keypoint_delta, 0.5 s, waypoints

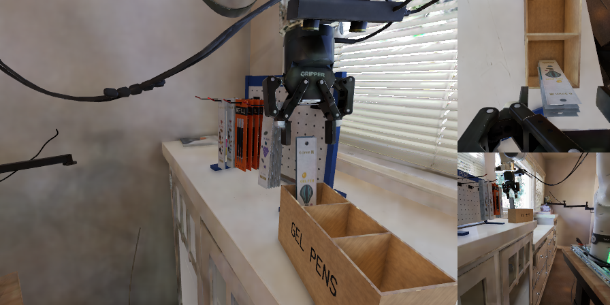R 126 90 384, 3 98 -19, -99 0 -14, 71. Camera 272, 0 27 96, 100 0 0

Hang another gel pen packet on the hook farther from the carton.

R502504495495501502504501501
